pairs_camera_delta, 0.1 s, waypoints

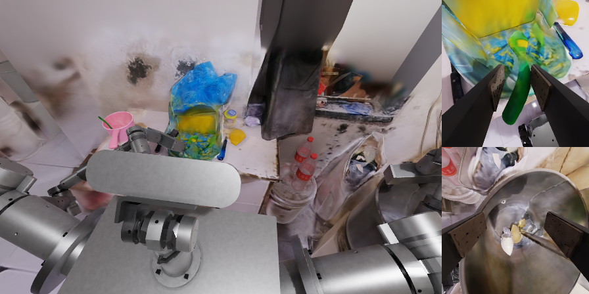R 665 132 723, 41 41 81, 91 -12 -40, 78. L -191 -14 938, 32 12 94, 86 37 -34, 33. Camera 982, 0 -69 -72

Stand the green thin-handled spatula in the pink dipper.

R: position x=+1 y=+1 z=+0 rotation rx=-0.5 ry=-0.2 rz=+0.7 | L: position x=-61 y=-21 z=-32 rotation rx=+5.0 ry=-11.0 rz=+29.6 grip=-17
